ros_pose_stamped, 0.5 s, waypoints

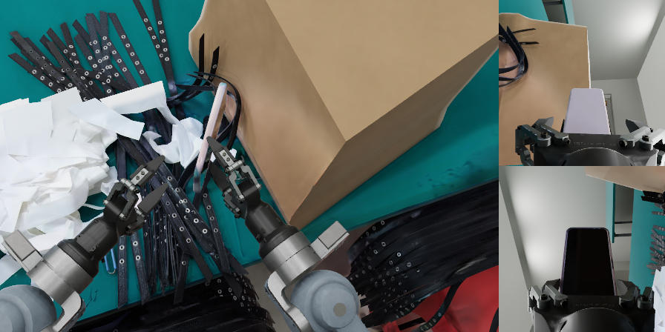R 569 63 355, 81 58 6, 2 8 -100, 83. L 533 129 365, 77 -63 -5, -2 -9 100, 103. Camera 180 3 1125, 43 0 -90, -1 -100 0
right_pose: {position: {x: 0.5690, y: 0.0633, z: 0.3554}, orientation: {x: -0.600, y: 0.328, z: -0.315, w: 0.658}}
right_gripper: {position: 0.0827}
left_pose: {position: {x: 0.5327, y: 0.1290, z: 0.3646}, orientation: {x: 0.666, y: 0.282, z: 0.320, w: 0.612}}
left_gripper: {position: 0.1032}

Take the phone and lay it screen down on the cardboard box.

right_pose: {position: {x: 0.5670, y: 0.0687, z: 0.3600}, orientation: {x: -0.600, y: 0.326, z: -0.311, w: 0.661}}
right_gripper: {position: 0.0684}
left_pose: {position: {x: 0.5325, y: 0.1285, z: 0.3644}, orientation: {x: 0.666, y: 0.282, z: 0.320, w: 0.612}}
